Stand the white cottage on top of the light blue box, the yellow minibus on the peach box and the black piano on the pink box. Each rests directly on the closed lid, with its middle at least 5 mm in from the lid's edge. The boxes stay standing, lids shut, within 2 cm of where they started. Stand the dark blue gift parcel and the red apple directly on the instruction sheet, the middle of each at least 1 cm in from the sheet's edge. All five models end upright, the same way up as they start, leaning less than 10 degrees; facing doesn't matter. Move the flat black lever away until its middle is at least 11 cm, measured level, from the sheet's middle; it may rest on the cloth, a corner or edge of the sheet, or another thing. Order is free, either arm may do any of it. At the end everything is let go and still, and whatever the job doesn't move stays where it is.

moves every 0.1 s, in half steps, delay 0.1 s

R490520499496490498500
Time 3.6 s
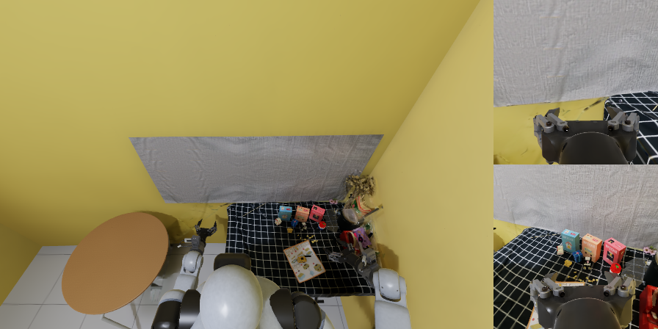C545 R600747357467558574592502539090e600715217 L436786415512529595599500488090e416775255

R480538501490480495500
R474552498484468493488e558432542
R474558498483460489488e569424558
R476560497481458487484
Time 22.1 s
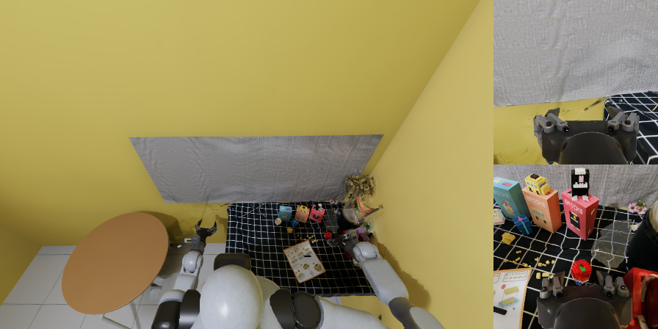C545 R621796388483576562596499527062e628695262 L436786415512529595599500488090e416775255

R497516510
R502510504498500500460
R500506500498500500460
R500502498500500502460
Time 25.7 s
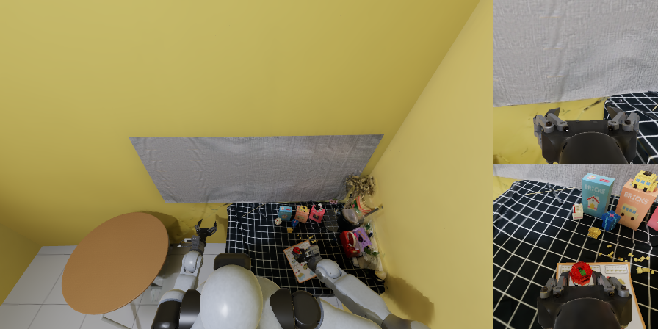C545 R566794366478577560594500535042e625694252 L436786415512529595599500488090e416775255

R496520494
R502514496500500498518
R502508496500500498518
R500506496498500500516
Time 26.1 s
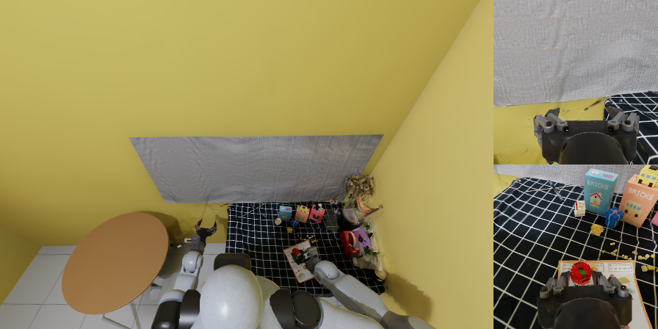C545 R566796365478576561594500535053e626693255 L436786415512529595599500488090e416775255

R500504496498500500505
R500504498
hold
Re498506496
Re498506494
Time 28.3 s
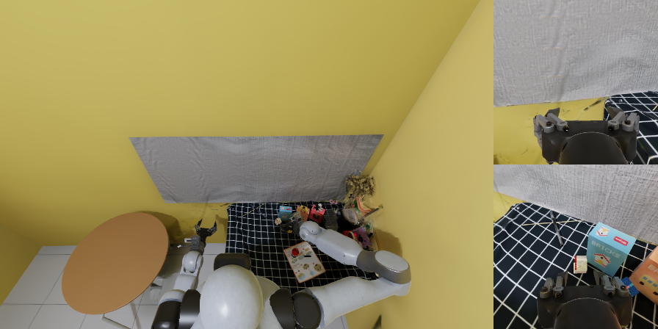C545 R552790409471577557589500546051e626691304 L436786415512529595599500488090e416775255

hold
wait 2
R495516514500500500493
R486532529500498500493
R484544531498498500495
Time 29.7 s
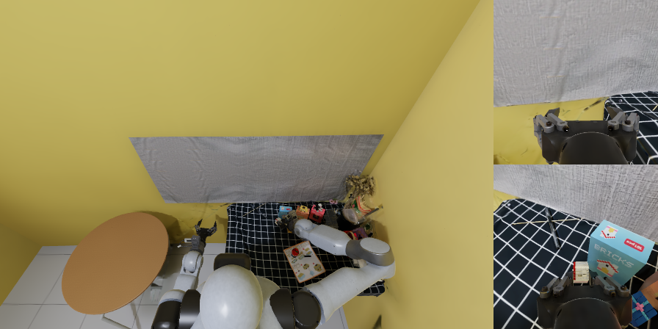C545 R548800417470577557589500547027e621693317 L436786415512529595599500488090e416775255

R498500498498500500474
R500488496
R500476494
R498462492
R498452492
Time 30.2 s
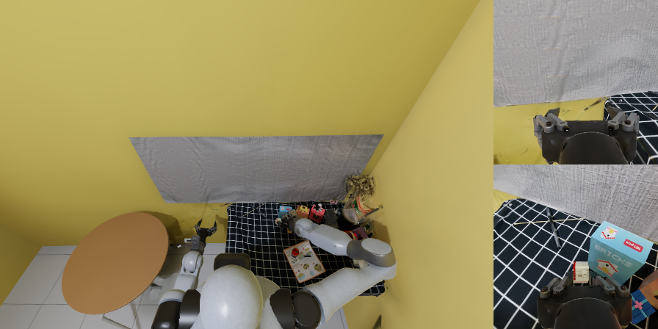C545 R548797415471578556589500547027e622692316 L436786415512529595599500488090e416775255

R498466496
R498484502
hold
hold
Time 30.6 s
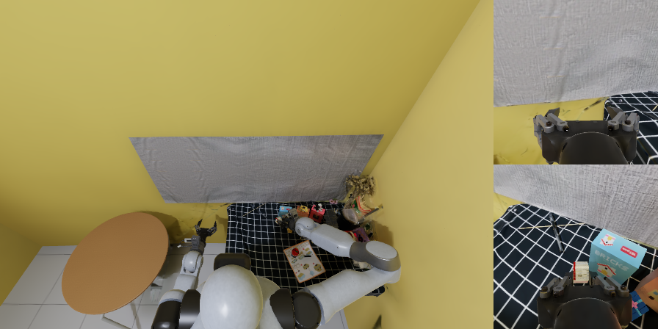C545 R548793415470577556589500547027e623690312 L436786415512529595599500488090e416775255

hold
R500478496
R501456490
R503422490
R503400488
R513398513
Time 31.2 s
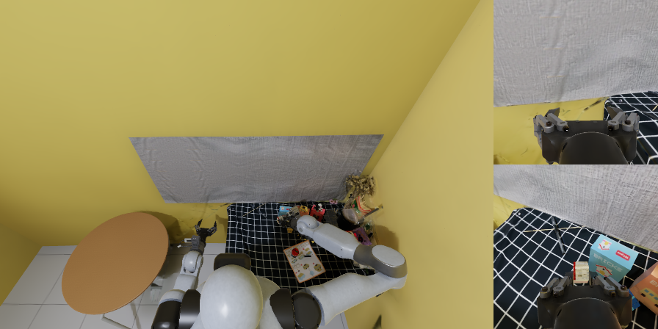C545 R549780412471578555589500546027e625689307 L436786415512529595599500488090e416775255

R524410534
R541440557
R550460573
R542492561e488472531
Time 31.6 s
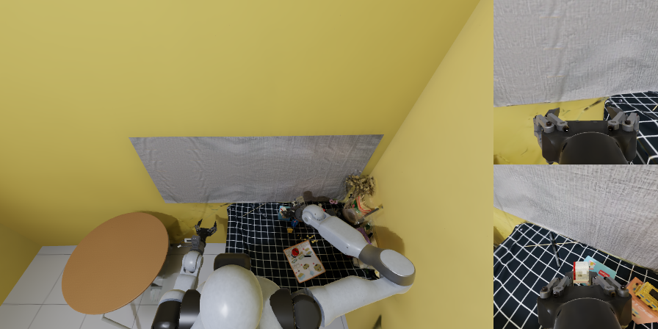C545 R555768420470577556588501547027e625686305 L436786415512529595599500488090e416775255

R531510546e486474529
R519528519
R510530507
R502526500
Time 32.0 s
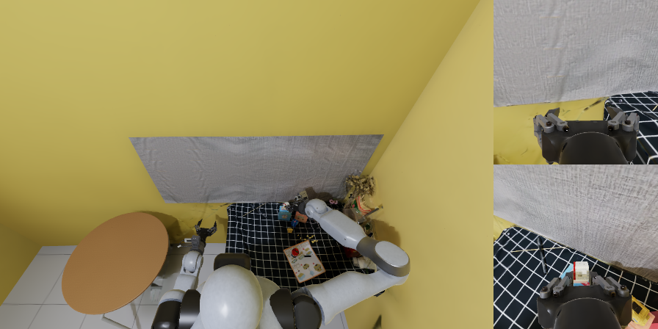C545 R559770427470577557589500546027e624683309 L436786415512529595599500488090e416775255

R500520498
R500510500500500500518e496484506
R500506500502500500518e496480506
R502502500500500500515
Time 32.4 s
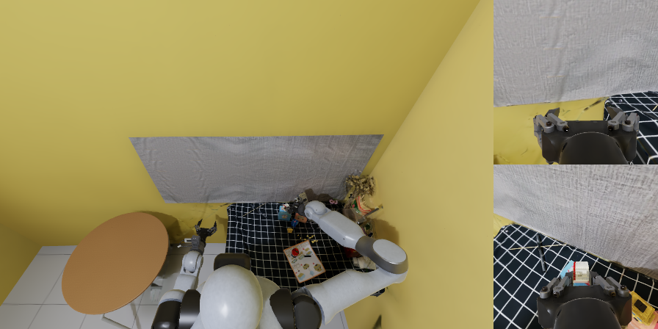C545 R559773427470576557589500546039e623682311 L436786415512529595599500488090e416775255

R500502498500500500505
hold
hold
hold
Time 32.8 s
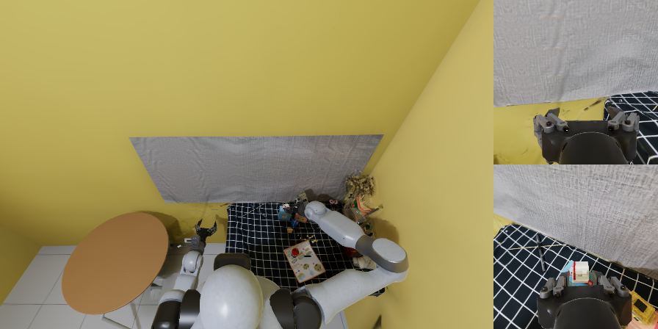C545 R559774426470577557589500546043e623681310 L436786415512529595599500488090e416775255

hold
R507486488
R513472477
R535476460506490504500
R549488447510480507500
R574520440513474511500
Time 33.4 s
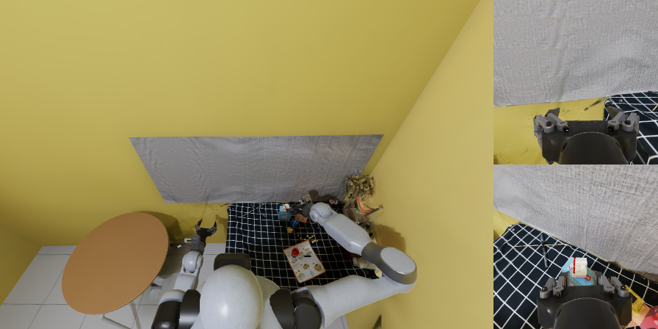C545 R564769421466574557586499551043e626683301 L436786415512529595599500488090e416775255

R574534444519466515500
R578560445517468517500
R573576448515470517500
R563576460509476511500
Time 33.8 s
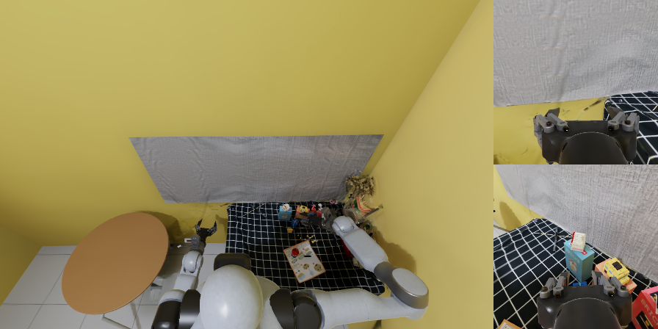C545 R577777408440558555568499574043e629690290 L436786415512529595599500488090e416775255

R554572469504482506500
R523550487502490504500
R508544498500496500500
R498520502
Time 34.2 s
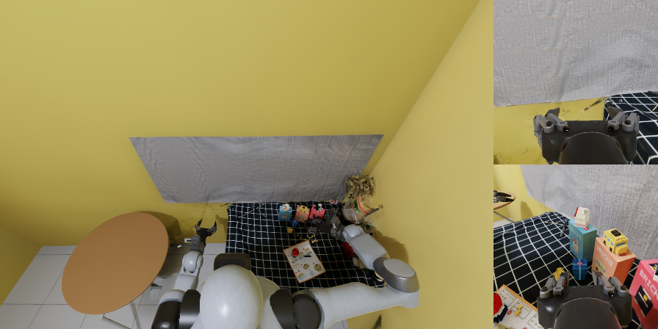C545 R583788405434555551561499579043e628690296 L436786415512529595599500488090e416775255

R502510500
R504502500
hold
hold
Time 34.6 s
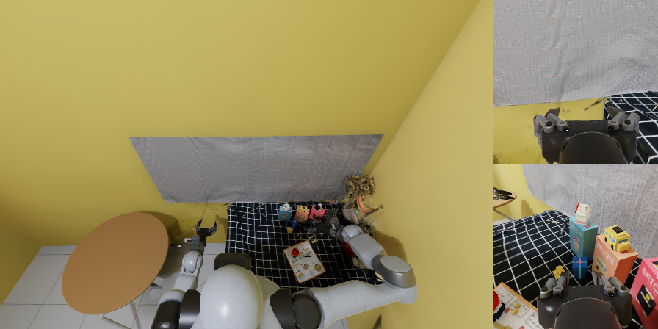C545 R583789405434555551561499579043e627690300 L436786415512529595599500488090e416775255

hold
R490512507500500502507
R479522515500500502507
R471530520498500500506
R471532522
R471526520
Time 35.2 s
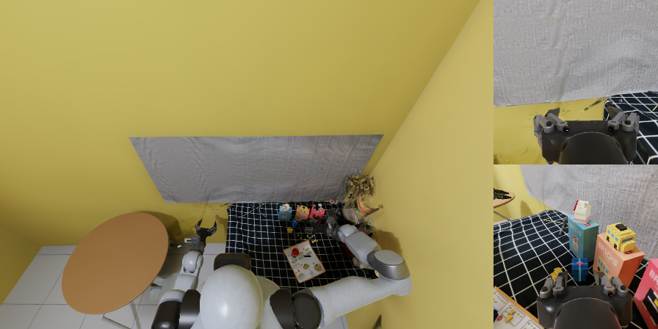C545 R578794409433554551561500579051e626690306 L436786415512529595599500488090e416775255

R475522516
R483514513
R489510509
R496504506500500500460
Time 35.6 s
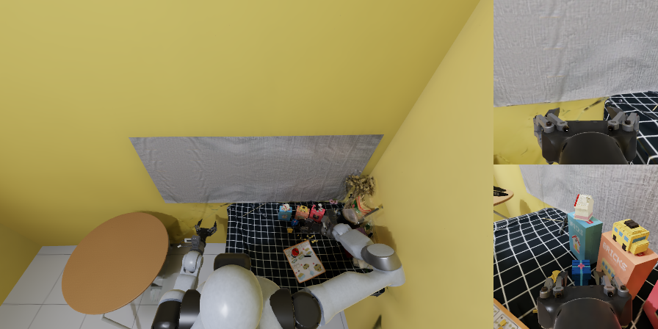C545 R574797412433555551561501579051e624691311 L436786415512529595599500488090e416775255

R498500504500500500460
R500498502500500500460
R500498502500500500466
R498498502500500500466
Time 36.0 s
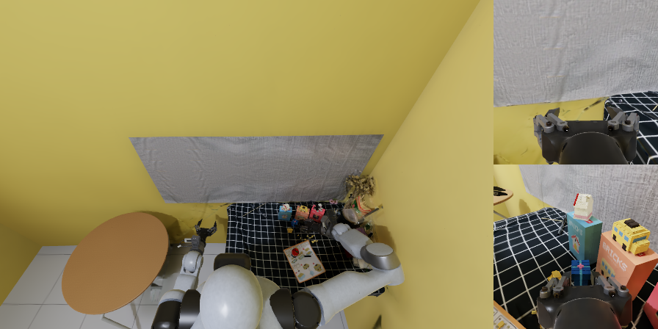C545 R574797412433555551561501579035e624691311 L436786415512529595599500488090e416775255

R498498502500500500466
R498488500
R500476500
R500462502
R498456500
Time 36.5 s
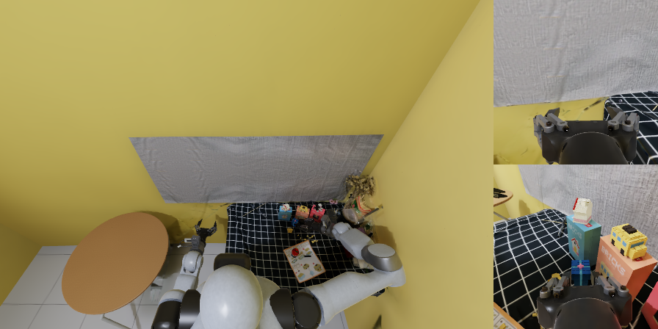C545 R574793412434555551561501579035e624690309 L436786415512529595599500488090e416775255

R496470500
R498486500
hold
hold
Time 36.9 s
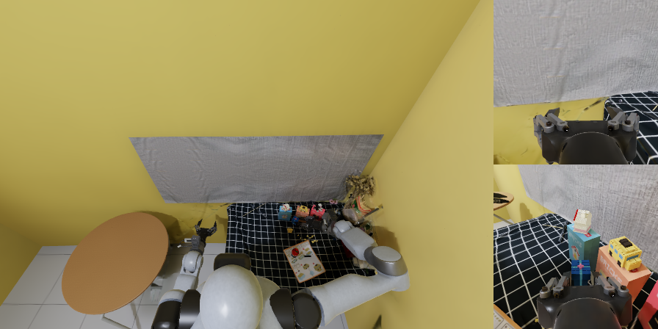C545 R574789412434555551561501579035e626689304 L436786415512529595599500488090e416775255

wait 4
R499494476
R501488452
R501478416
R499468392
R496458377
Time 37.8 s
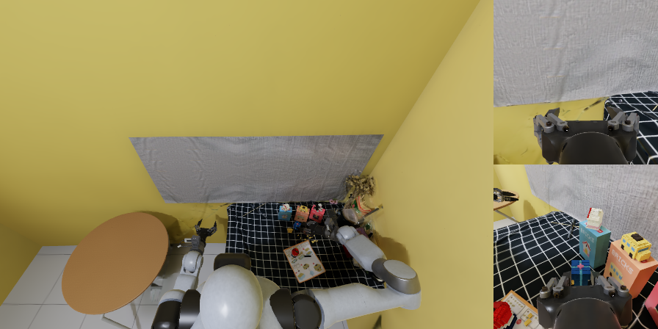C545 R576786396434556550561500579035e628693285 L436786415512529595599500488090e416775255

R490452373
R490448377
R494450375
R496472377
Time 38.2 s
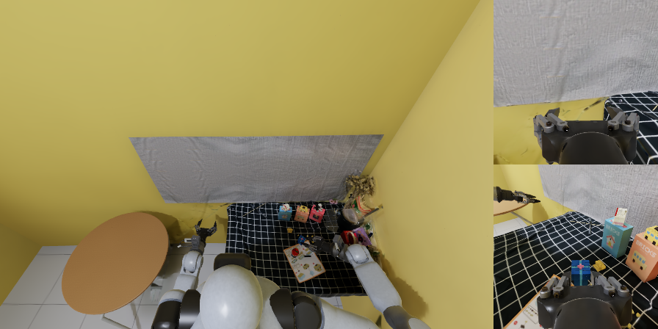C545 R575778369433555550561501579035e623704250 L436786415512529595599500488090e416775255

R499494382
R498534410
R500566440
R500572468
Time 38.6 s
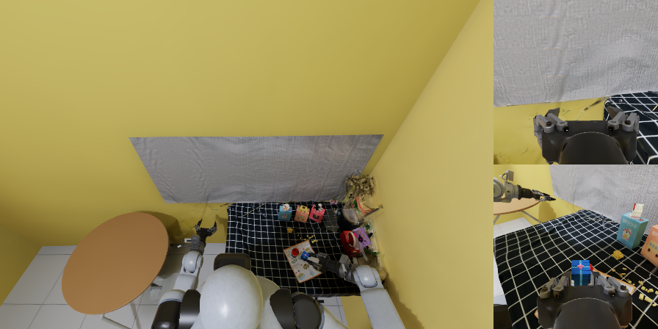C545 R574783351433554551560500580035e615707232 L436786415512529595599500488090e416775255

R503568486
R502552498
R502542500
R502530500
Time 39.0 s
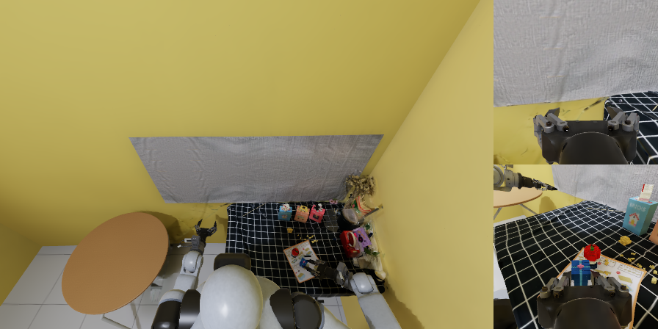C545 R575794349433555551561501579035e616707234 L436786415512529595599500488090e416775255

R502520500
R502510502502502500518
R502506502502502498518
R502502500500500500516
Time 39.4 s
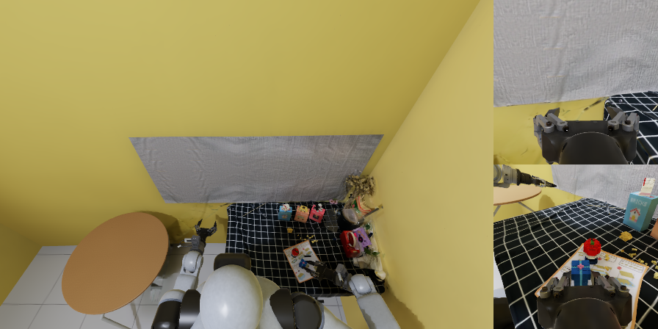C545 R575797349434555551561500579047e616708235 L436786415512529595599500488090e416775255

R500500500500500500505
hold
hold
hold
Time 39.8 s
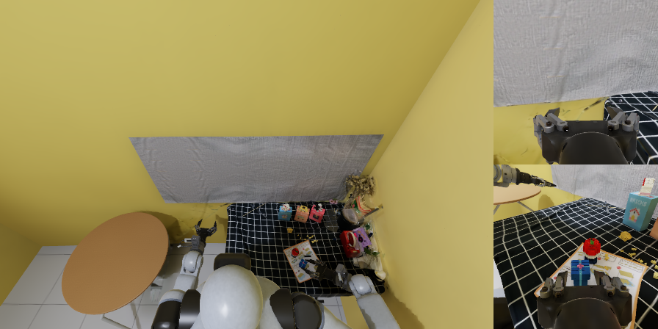C545 R575797349434554551561500579052e616708235 L436786415512529595599500488090e416775255

hold
R500482500
R500462500
R508446504498494498500
R513440511496488496500
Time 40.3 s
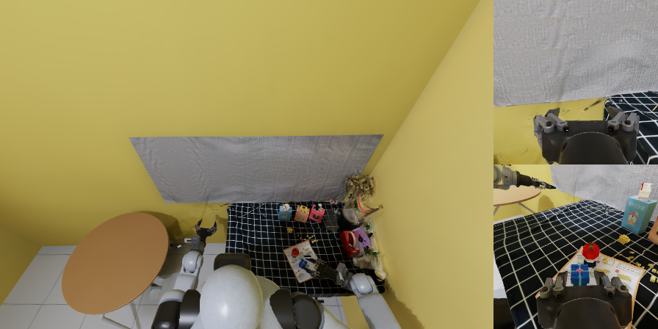C545 R576791349433555550560500580052e617706236 L436786415512529595599500488090e416775255

R531460524497474492487
R540486529493464488487
R550506533493460482481
R546512533495460482488
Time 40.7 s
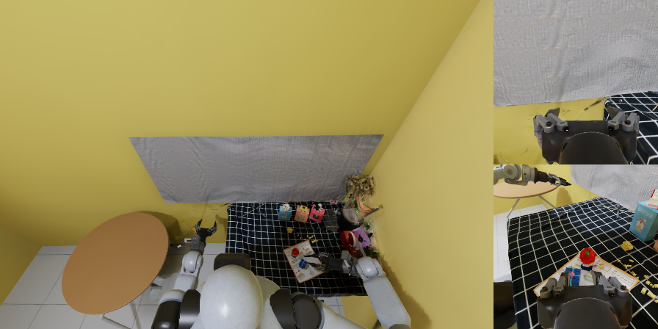C545 R582786353429563531539500592037e623702250 L436786415512529595599500488090e416775255

R546518529495460482486
R544522527495458482492
R544528529495460482495
R546532529497464482500
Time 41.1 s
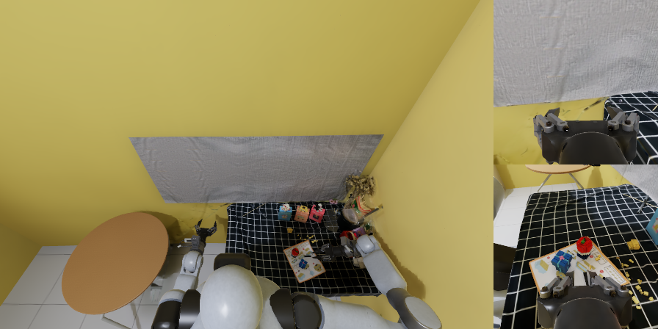C545 R590790359431572507510499600024e629696273 L436786415512529595599500488090e416775255

R529532518497476486500
R510530507497488492500
R500520500498494498500
R502508498
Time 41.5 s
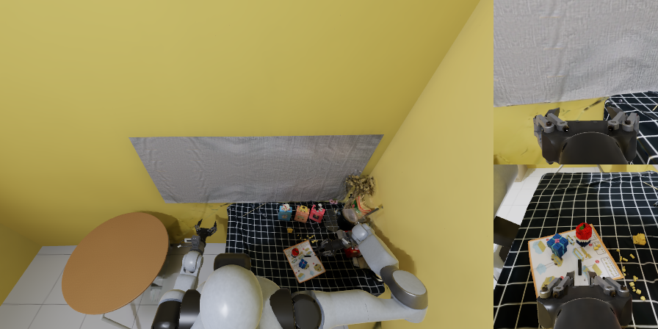C545 R593795361436577498497500600024e629692287 L436786415512529595599500488090e416775255

hold
hold
hold
R486516499
R474530500500504500500
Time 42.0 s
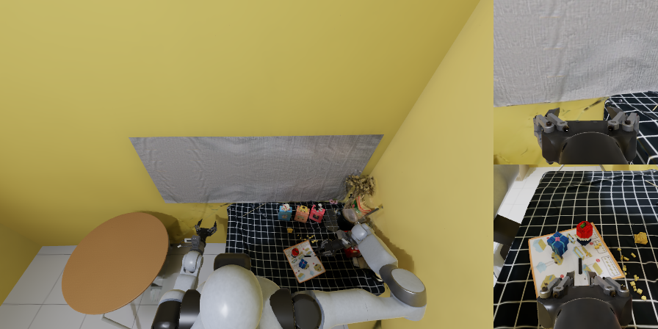C545 R592796362436577499498500600024e629692288 L436786415512529595599500488090e416775255

R466536496
R468536494
R476526495
R484518495
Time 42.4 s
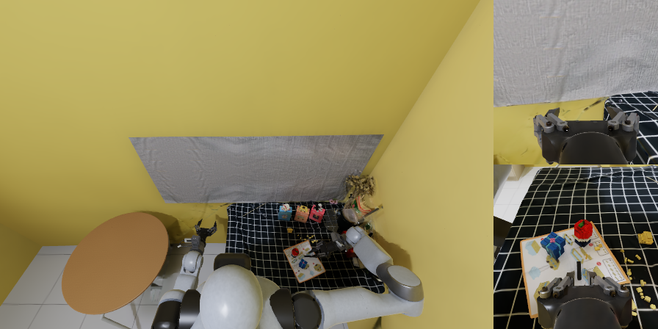C545 R586803362436577500499500600024e629692291 L436786415512529595599500488090e416775255

R492512498500498500477
R496508498500498500477
R500504498500500500486
R502502498500500498494
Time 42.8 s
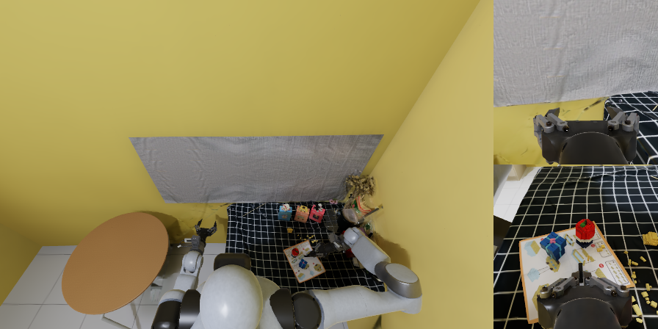C545 R585804362435576499498500600007e629692292 L436786415512529595599500488090e416775255

R502492498500500498494
R502482500500500500494
R500468502
R498460504
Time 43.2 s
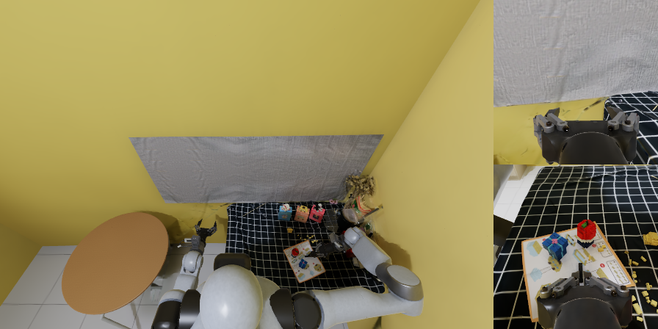C545 R586802361436577499498500600007e629692290 L436786415512529595599500488090e416775255

R498472504
R498488504
hold
hold
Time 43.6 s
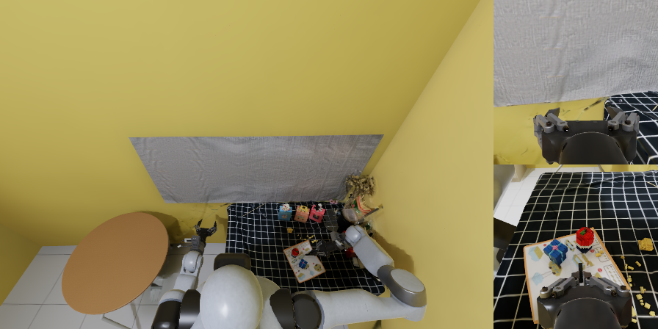C545 R585798361436576499498500600007e629692289 L436786415512529595599500488090e416775255

hold
R485498517500502498494
R470500532500506500494
R442500561500510500494
R427504574500516500494
R421506575500516500494
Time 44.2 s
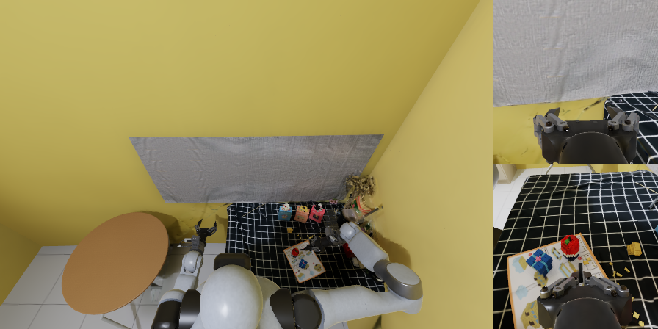C545 R576798373436577505507499600007e628691295 L436786415512529595599500488090e416775255

R426510570498516500494
R443512553498510500494
R458514537500506500494
R479522523
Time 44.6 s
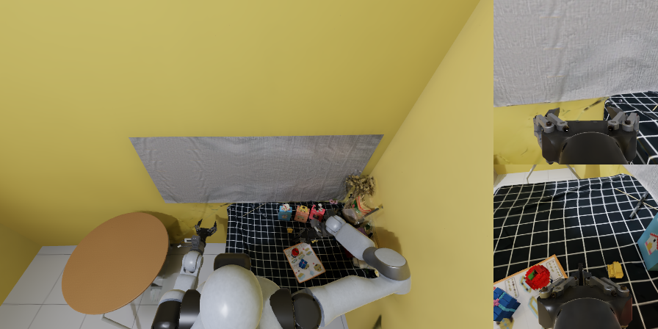C545 R564800385437577510516500599007e625689306 L436786415512529595599500488090e416775255

R487524513
R496520506
R498516502
R500510500500500500516
